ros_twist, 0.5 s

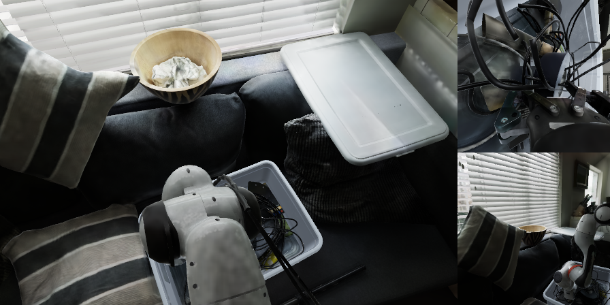R 456 -80 50, -21 -72 -67, -49 -51 71, 87. Camera 137 4 1179, 51 -16 -85, -31 -95 0

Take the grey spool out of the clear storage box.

twist: {linear: {x: -0.001, y: -0.001, z: -0.003}, angular: {x: 0.00, y: 0.00, z: 0.00}}
gripper: {position: 0.083}
